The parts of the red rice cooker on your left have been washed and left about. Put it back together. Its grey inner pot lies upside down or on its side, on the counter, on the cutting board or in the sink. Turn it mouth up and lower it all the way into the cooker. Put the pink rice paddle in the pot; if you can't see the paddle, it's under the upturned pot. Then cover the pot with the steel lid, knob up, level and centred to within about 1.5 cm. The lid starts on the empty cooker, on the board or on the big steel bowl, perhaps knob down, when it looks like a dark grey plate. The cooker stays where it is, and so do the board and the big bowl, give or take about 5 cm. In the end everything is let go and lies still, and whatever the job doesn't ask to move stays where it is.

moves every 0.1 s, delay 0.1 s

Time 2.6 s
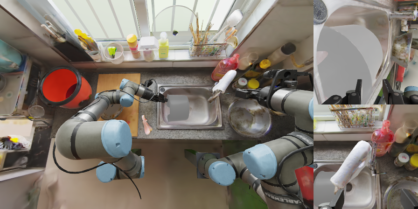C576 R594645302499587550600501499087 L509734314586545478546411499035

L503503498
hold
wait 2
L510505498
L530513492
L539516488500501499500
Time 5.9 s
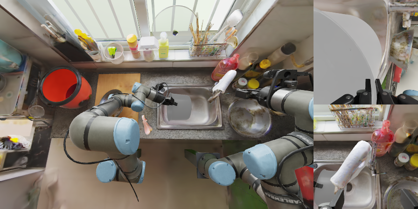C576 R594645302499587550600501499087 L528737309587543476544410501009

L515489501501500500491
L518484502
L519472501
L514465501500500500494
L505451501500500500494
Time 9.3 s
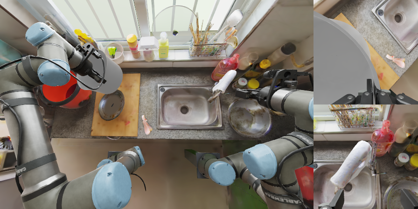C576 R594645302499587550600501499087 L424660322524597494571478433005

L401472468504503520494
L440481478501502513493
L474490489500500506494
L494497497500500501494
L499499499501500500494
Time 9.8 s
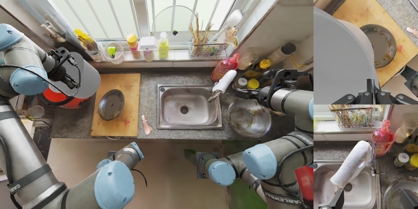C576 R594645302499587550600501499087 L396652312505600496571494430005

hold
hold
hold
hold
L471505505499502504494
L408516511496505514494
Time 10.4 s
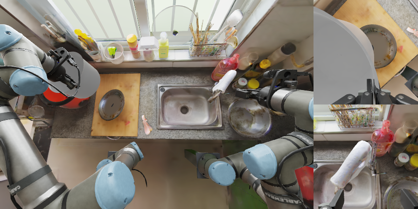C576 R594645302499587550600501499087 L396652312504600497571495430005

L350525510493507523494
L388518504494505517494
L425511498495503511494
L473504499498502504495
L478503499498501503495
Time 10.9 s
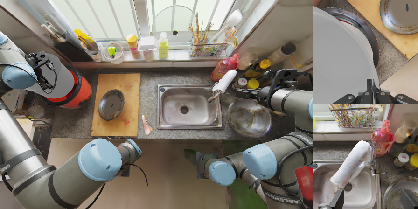C576 R594645302499587550600501499087 L353659314482598490566504425005

hold
hold
hold
hold
L500506501504499499495
L501512501507498497495
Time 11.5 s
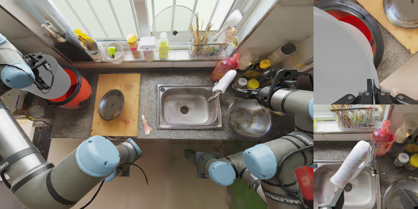C576 R594645302499587550600501499087 L350660314481598489566504425005

L501517501509498495495
L501514501508499496495
L500514500505499498495
L501514499
L500516499
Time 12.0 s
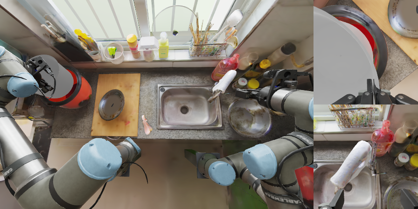C576 R594645302499587550600501499087 L350666315486599499568509427005

L500516499
L500516500
L500516500
L500514500
L500514499
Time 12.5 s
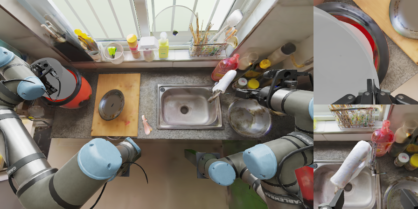C576 R594645302499587550600501499087 L350673315485599499568509427005

L500515499
L500517499
L500518500
L500517500
L500516500
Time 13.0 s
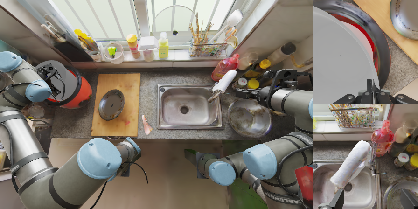C576 R594645302499587550600501499087 L351680315485599499568509427005

L500514500
L500509500
L500508500
L500509499
L500511499
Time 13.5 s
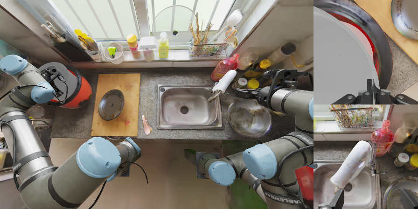C576 R594645302499587550600501499087 L351685315485599499568509427005

L500510499
L500508500
L500508500
L500507500
L500507500
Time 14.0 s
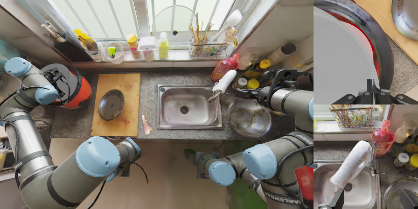C576 R594645302499587550600501499087 L351689315485599499568509427005

L500506500
L500506500
L500505499
L500505499
L500504499
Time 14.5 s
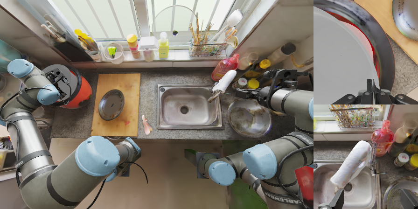C576 R594645302499587550600501499087 L351691315485599499568509427005

L500504500
L500504500
L500504500
L500504499
L500504499
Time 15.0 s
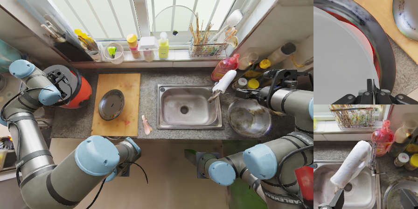C576 R594645302499587550600501499087 L351692315485599499568509427005

L500504500
L500503500
L500503500
L500504499
L500504500
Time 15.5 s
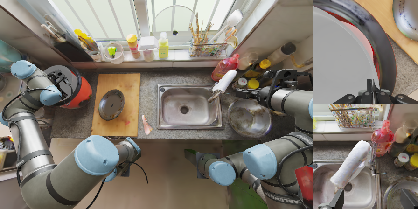C576 R594645302499587550600501499087 L351693315485599499568509427005

L500503499
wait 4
L500501500
L500502500
L500503500
L500503500
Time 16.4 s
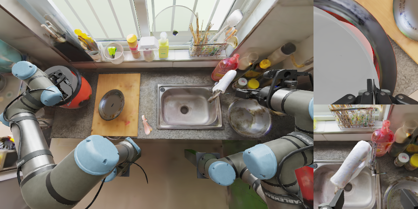C576 R594645302499587550600501499087 L351695315485599499568509427005

L500503500
L500503500
L500504500
L500504500
L500504500
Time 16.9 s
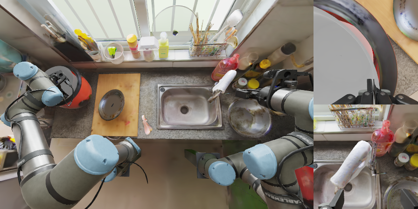C576 R594645302499587550600501499087 L351696315485599499568509427005

L500504500
L500503500
L500503500
L500500500
hold
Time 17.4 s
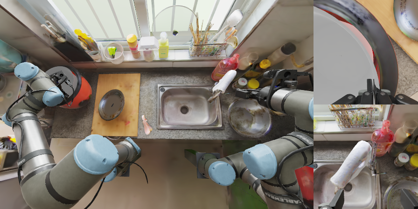C576 R594645302499587550600501499087 L350697315485599499568510427005

hold
hold
hold
L500499500500500500540
L500498500500500500540
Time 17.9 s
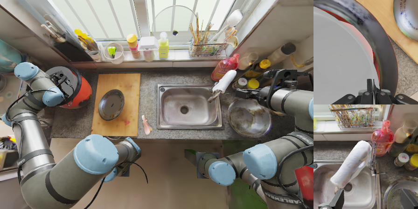C576 R594645302499587550600501499087 L351697315486599499568509427005

L500498500500500500540
L500499500500500500540
L500477500500500500540
L500455500500500500530
L500460500500500500518
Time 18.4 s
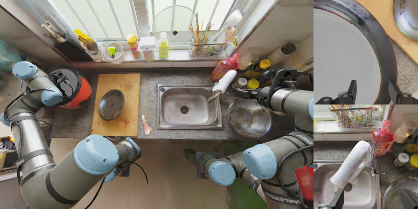C576 R594645302499587550600501499087 L350692315486599499568509427059

L501484499500500500506
hold
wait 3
L513504502500504499500
L546513504498515497500
L591526504496530494500
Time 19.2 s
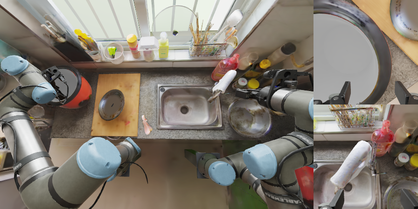C576 R594645302499587550600501499087 L353686315486599499565509425071

L628538495494542492500
L646546480493550490500
L596531481496533494500
L590530471496533494500
L588532462496533493500
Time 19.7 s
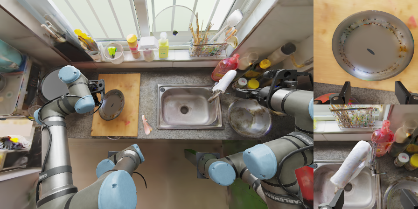C576 R594645302499587550600501499087 L403701310497600496513497401071

L602538449494540492500
L562525463496526495500
L527511482498512498500
L507503495500503499500
hold
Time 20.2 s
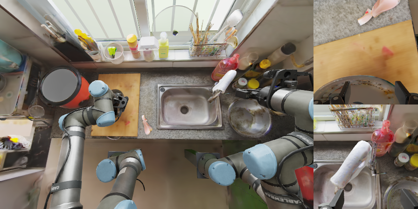C576 R594645302499587550600501499087 L432712296502600491473492404071

hold
hold
hold
L510507499500506500500
L534523493502522500500
L565543481504541499500
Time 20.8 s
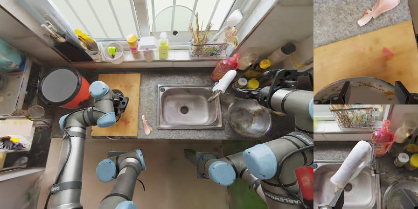C576 R594645302499587550600501499087 L435714295502600492468493406071

L585556464505556499500
L587558450505559499500
L572549446505553499500
L546532458503536499500
L520514479502517499500
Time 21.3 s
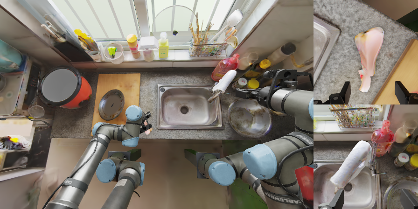C576 R594645302499587550600501499087 L468736278500600499410499457071

L505504494500504500500
hold
hold
hold
hold
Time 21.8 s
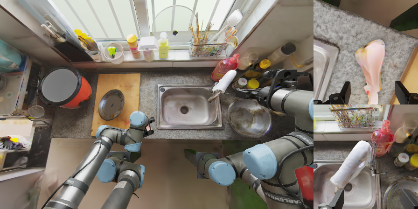C576 R594645302499587550600501499087 L471739274500600500406500465071

L500507501
L500523501
L499538498
L498535496
L498519497
L499505499
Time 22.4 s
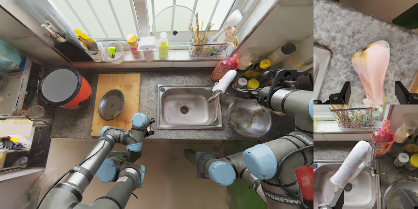C576 R594645302499587550600501499087 L471749274500600500406500465071

hold
hold
hold
L499500500500500500460
L500500500500500500460
L500500500500500500460
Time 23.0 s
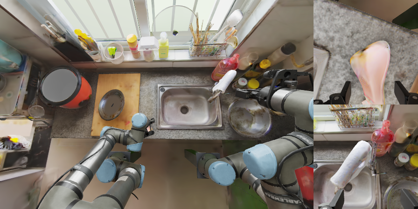C576 R594645302499587550600501499087 L471750274500600500406500465062

L500500500500500500460
L500500500500500500460
L500500500500500500460
L500500500500500500460
hold
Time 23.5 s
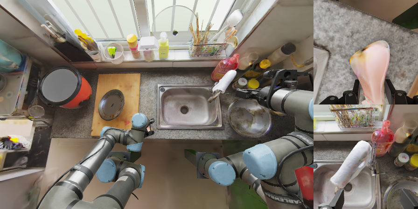C576 R594645302499587550600501499087 L471750274500600500406500465042

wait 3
L498479501
L497458502
L491443508501499500490
L485445512501497500490
L479447516501496500490
L477448517500496500490
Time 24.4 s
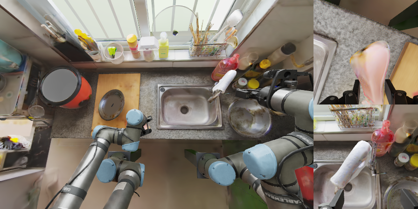C576 R594645302499587550600501499087 L467731276500600500407500463042

L476449517500496500490
L476449517500496500490
L476448518501496500490
L477449518500496500490
L485467512500497500490
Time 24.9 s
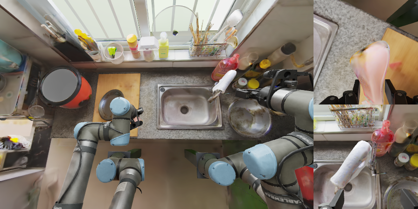C576 R594645302499587550600501499087 L456708284500600500410500457042

L494486505
hold
hold
L495497507501499500490
L480489527500495500490
L455478555500490500490
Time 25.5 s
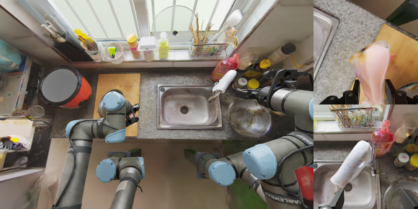C576 R594645302499587550600501499087 L452701288500600500411500455042

L425470580500485499490
L394468591500482500490
L365471591500479500490
L406484556500486500490
L393490545500486500490
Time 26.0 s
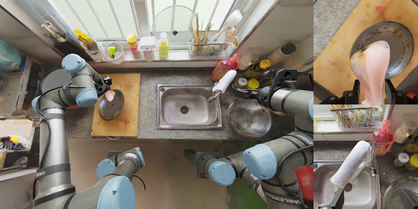C576 R594645302499587550600501499087 L411689322500600500425500434042

L372493538500485500490
L385494532500486500490
L392500516500487499490
L392503506500488499490
L371504503500486500490
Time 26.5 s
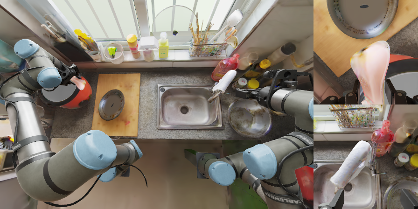C576 R594645302499587550600501499087 L362686336500600500440500420042

L420506496499492500490
L464503497499496500490
L491501499
hold
hold
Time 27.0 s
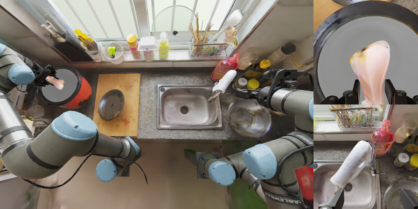C576 R594645302499587550600501499087 L335688335500600500449500414042

hold
L498510501
L496535503
L494567505
L496590503
L501595499
L505583495
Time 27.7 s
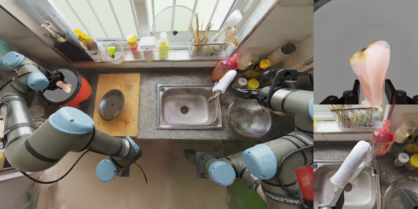C576 R594645302499587550600501499087 L333712337500600500449500414042

L505556495
L503526497
L501507499
hold
hold
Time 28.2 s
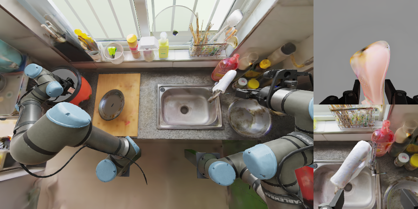C576 R594645302499587550600501499087 L335730335500600500449500414042

hold
L500500499500500500518
L500499500500500500518
L500499500500500500518
L499498500500500500512
L499475500
